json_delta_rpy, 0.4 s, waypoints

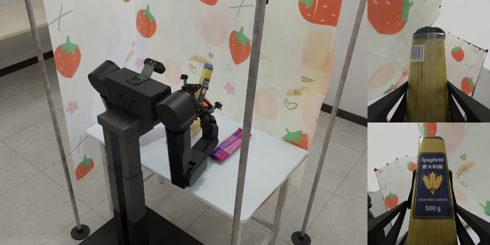R 391 6 245, 32 75 58, 87 1 -49, 86. L 428 1 295, 33 -77 55, -86 0 51, 65. Camera -909 -1002 1225, 63 53 -56, 64 -76 0

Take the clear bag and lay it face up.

{"right": {"position": {"x": 3.5, "y": -0.6, "z": -9.0}, "rotation": {"roll": -1.7, "pitch": 0.5, "yaw": 0.2}, "grip": 0.24}, "left": {"position": {"x": -0.8, "y": -1.2, "z": -0.9}, "rotation": {"roll": 0.2, "pitch": -0.1, "yaw": -0.1}, "grip": 0.25}}
